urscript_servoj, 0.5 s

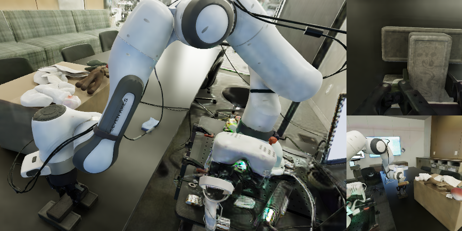R joints 29 56 6 -97 -12 153 -44, 529 368 49, 0 0 -100, -100 6 0, 52. Camera 172 652 666, 18 -83 -53, -94 -30 15
servoj([0.5001, 0.9728, 0.0978, -1.6902, -0.2037, 2.6746, -0.7735])
rq_move(105)

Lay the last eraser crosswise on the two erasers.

servoj([0.5006, 0.9818, 0.1019, -1.6752, -0.2026, 2.6596, -0.7735])
rq_move(44)
